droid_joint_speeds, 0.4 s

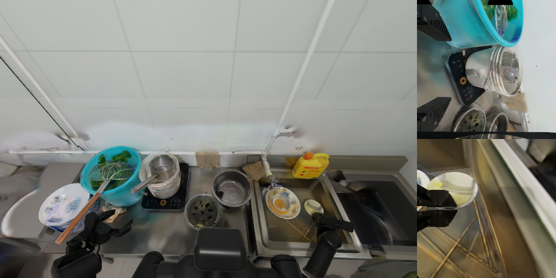R joints 1 -26 -45 -84 -107 24 -64, 388 -663 -17, 47 -23 -85, -83 20 -51, 4. L joints 38 26 82 -146 26 65 -72, 266 459 253, 75 -28 -59, -36 -93 -2, 108. Camera -42 22 1163, 68 3 -73, 4 -100 0

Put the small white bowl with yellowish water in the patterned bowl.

[0.06, -0.02, 0.13, -0.28, -0.26, 0.36, -0.17, 1.00, 0.00, 0.00, 0.00, 0.00, 0.00, 0.00, 0.00, 0.00]
